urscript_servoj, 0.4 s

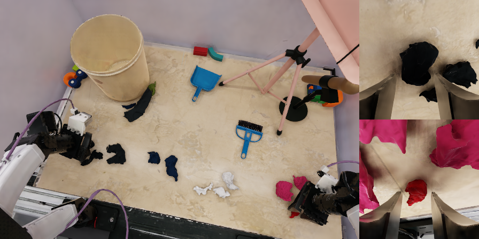R joints -33 85 42 -48 0 -9, 146 -403 19, -2 0 -100, -42 -91 1, 38. L joints 29 79 39 -35 11 38, 210 400 24, 32 -7 -95, -18 -98 1, 51. Camera 147 10 755, 32 6 -94, 19 -98 0
servoj([-0.5743, 1.4905, 0.7297, -0.8364, 0.0008, -0.1486]) # right
rq_move(147) # right
servoj([0.5024, 1.3867, 0.6794, -0.6181, 0.1993, 0.6646]) # left
rq_move(111) # left

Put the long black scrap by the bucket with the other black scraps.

servoj([-0.5737, 1.4841, 0.7372, -0.8396, -0.0179, -0.1565]) # right
rq_move(145) # right
rq_move(110) # left
